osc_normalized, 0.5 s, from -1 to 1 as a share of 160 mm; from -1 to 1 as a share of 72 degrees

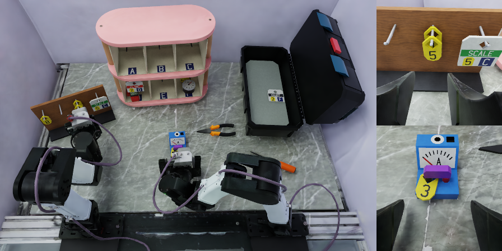R 236 21 37, 97 8 -22, 8 -100 1, 87. L 352 367 123, 91 40 -3, 40 -92 -1, 41. Camera -185 13 961, 52 -3 -85, -2 -100 2

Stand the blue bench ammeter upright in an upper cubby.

[0.095, 0.005, -0.055, 0.001, -0.002, -0.003, -1.00, 0.000, 0.000, 0.000, 0.000, 0.000, 0.000, 0.04]
